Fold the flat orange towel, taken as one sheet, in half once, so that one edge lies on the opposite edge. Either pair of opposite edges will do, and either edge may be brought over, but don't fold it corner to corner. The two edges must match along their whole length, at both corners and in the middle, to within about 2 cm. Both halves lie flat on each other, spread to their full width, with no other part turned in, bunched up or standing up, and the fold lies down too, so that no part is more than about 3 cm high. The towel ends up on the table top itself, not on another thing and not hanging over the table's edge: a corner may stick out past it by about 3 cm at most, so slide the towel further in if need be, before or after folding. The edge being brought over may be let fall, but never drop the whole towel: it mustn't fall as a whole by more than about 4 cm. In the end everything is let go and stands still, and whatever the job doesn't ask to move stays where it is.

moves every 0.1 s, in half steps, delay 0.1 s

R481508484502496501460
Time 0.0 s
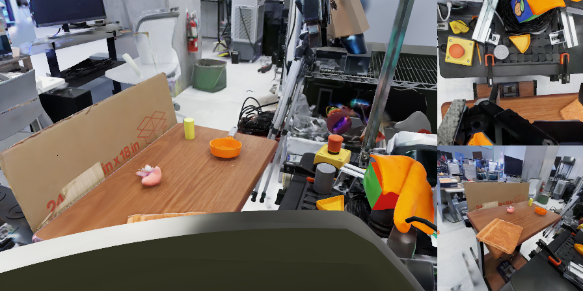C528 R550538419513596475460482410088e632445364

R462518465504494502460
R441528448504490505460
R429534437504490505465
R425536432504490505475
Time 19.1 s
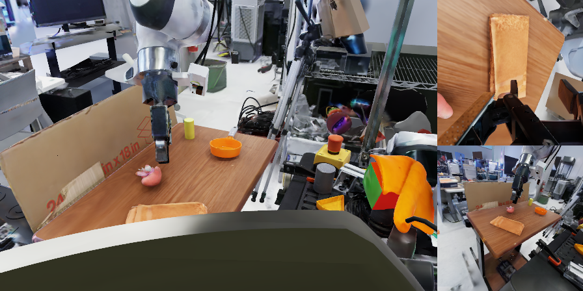C528 R472587394506581442508442419051e564468404

hold
hold
hold
hold
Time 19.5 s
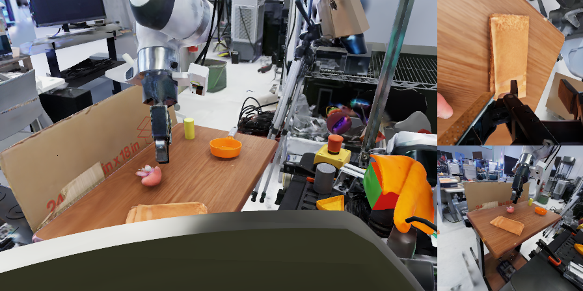C528 R472587394506581442507442419051e564468404

done
